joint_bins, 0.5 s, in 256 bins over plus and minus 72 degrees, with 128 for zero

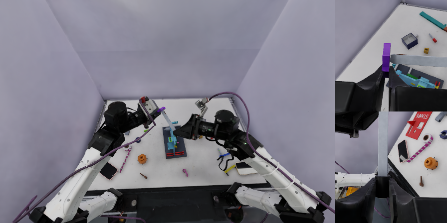R joints 37 67 74 -21 -28 46, 219 -10 387, 40 89 -21, 48 -40 -78, 20. L joints -28 70 79 -19 28 20, 308 69 410, 56 -82 -15, -81 -51 -28, 7. Camera -55 41 878, 62 -2 -79, -4 -100 0

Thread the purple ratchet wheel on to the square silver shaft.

128 128 128 128 128 128 19 127 133 138 115 127 131 0
